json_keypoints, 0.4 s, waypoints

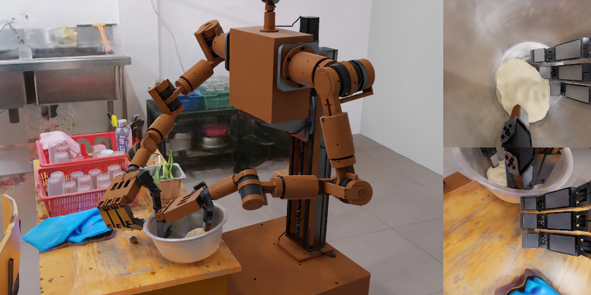R 542 100 88, -65 13 -75, -73 14 67, 13, tips -144 -54 127, -114 -79 124, -88 -101 115, -69 -127 103. L 404 190 46, -50 32 -81, 87 18 -47, 42, tips -136 60 128, -159 125 108, -117 138 117, -84 155 114. Base. Camera 1070 1566 913, -45 -83 -34, -88 48 0
{"right": {"points": [620.4, 84.2, 177.4, 554.1, 97.7, 76.9, 529.7, 102.5, 99.1], "thumb": [-143.7, -53.9, 126.6], "index": [-114.1, -78.8, 124.4], "middle": [-88.5, -100.8, 114.6], "ring": [-69.0, -127.1, 103.0]}, "left": {"points": [464.4, 152.0, 142.9, 431.2, 195.5, 31.8, 377.7, 184.6, 60.7], "thumb": [-136.5, 59.6, 127.9], "index": [-158.6, 125.4, 108.1], "middle": [-117.2, 138.4, 116.6], "ring": [-83.8, 155.3, 114.0]}, "base": [0.0, 0.0, 0.000]}

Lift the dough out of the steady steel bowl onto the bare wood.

{"right": {"points": [624.9, 82.6, 183.1, 559.0, 97.6, 82.7, 535.7, 102.2, 103.6], "thumb": [-144.9, -53.6, 126.4], "index": [-114.7, -79.4, 125.0], "middle": [-88.1, -100.4, 114.4], "ring": [-68.8, -127.0, 103.0]}, "left": {"points": [474.2, 182.9, 157.0, 429.7, 201.4, 43.1, 380.3, 197.0, 77.7], "index": [-158.6, 126.0, 111.4], "middle": [-117.1, 138.1, 115.6]}, "base": [0.0, 0.0, -0.002]}
